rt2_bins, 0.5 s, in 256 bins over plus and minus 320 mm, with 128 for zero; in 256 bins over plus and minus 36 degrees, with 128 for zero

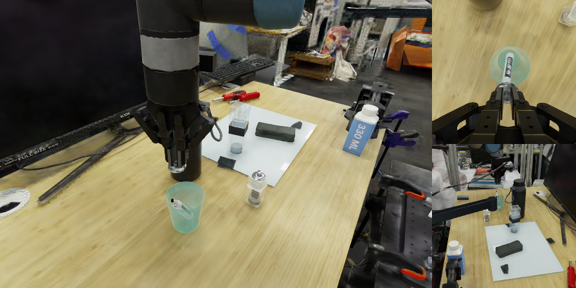R 546 322 190, 0 0 -100, -94 -35 0, 9. Camera 303 581 450, 45 -70 -56, -83 -56 4

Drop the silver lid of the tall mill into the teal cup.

0 126 122 108 128 128 128 254
